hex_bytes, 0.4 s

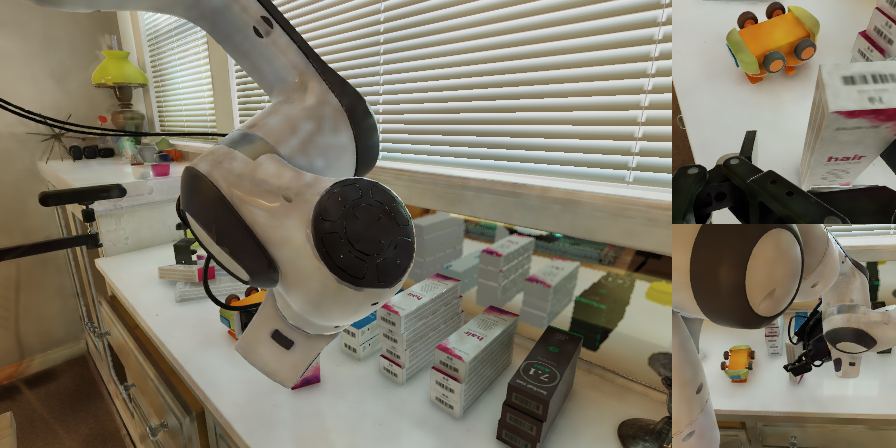R -73 282 469, -27 63 73, 94 1 33, 87. Camera 388, -1 28 96, 100 2 0

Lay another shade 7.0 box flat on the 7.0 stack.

7D87F980C8008C9809006
